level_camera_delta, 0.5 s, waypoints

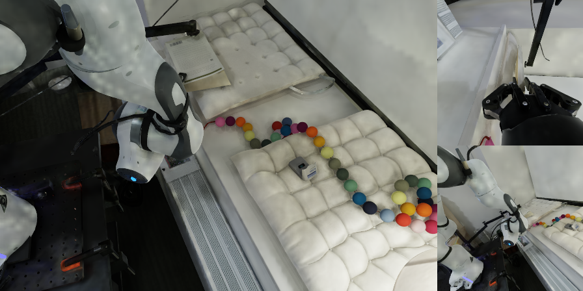R -104 619 669, 24 9 97, 2 -100 9, 27. Camera 897, 0 81 58, 100 0 0

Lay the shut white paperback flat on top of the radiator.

R493467418504497499473
